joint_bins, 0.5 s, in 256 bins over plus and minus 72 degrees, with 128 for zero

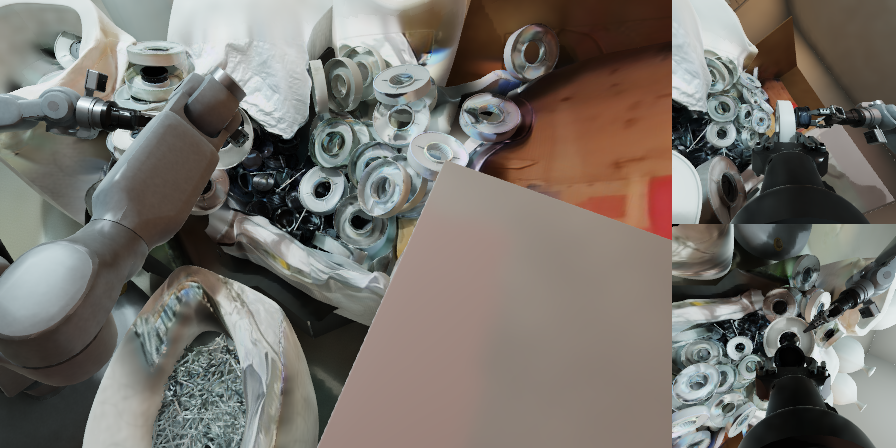R joints 25 23 -65 93 -47 45 -18, 550 -231 369, 35 49 -80, -7 87 50, 72. L joints 43 -70 13 -86 -78 16 11, 513 -143 314, 52 -85 -9, -43 -35 83, 34. Camera 226 -805 1119, 35 29 -89, 64 -77 0

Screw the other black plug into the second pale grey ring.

126 127 126 137 129 120 120 79 128 128 128 128 128 128 128 0
